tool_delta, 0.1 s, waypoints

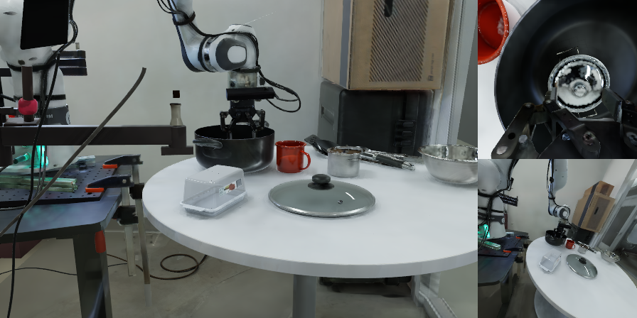R 10 275 1292, 0 100 0, -99 0 -15, 63. Camera 346, 0 25 97, 100 0 0

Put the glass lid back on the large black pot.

R505506457498501499507
